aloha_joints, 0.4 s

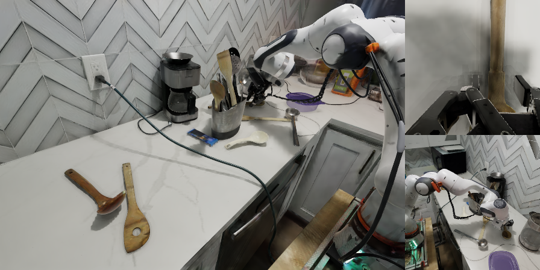R joints -12 32 -15 -93 37 136 60, 706 -269 24, 38 14 -91, 88 -34 32, 44. Camera 59 598 465, 65 -54 -54, -61 -79 5
[-0.204, 0.553, -0.268, -1.625, 0.645, 2.380, 1.052, 0.53]

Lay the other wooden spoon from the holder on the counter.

[-0.193, 0.453, -0.301, -1.673, 0.617, 2.319, 1.058, 0.53]
